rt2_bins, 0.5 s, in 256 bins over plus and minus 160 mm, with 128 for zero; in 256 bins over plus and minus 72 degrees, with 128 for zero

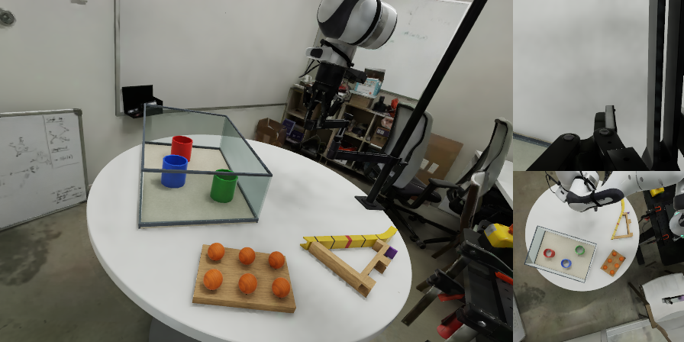R 615 -277 234, -2 3 -100, -97 25 2, 44. Camera 342 450 397, 45 -78 -44, -77 -58 25

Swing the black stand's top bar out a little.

0 128 128 128 128 128 128 131
